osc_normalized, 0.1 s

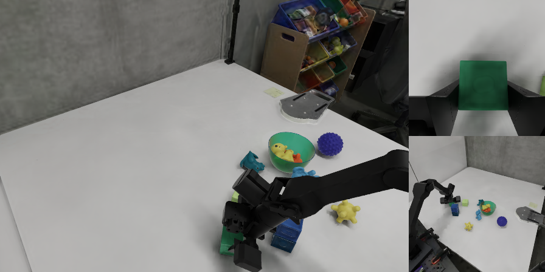R 505 200 33, 35 31 -88, 65 -76 -1, 47. Camera 299 490 675, 57 -51 -65, -65 -76 2

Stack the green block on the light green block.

[0.000, 0.000, 0.021, 0.000, 0.000, 0.000, 0.02]
